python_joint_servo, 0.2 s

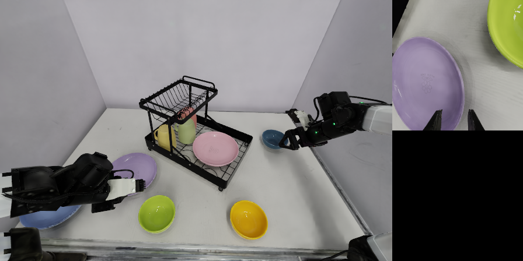R joints 1 85 62 -39 -14 -10, 361 -348 148, 45 25 -86, -31 94 12, 90. L joints -48 57 27 -26 -11 38, 192 236 82, 50 -26 -83, -87 -18 -47, 29. Camera -90 4 591, 76 0 -66, 2 -100 1
right.servo_j([0.018, 1.483, 1.088, -0.674, -0.248, -0.179])
right.gripper.move(0.090)
left.servo_j([-0.843, 1.002, 0.464, -0.459, -0.197, 0.665])
left.gripper.move(0.029)

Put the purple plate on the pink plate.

right.gripper.move(0.089)
left.servo_j([-0.820, 1.005, 0.399, -0.388, -0.205, 0.644])
left.gripper.move(0.030)
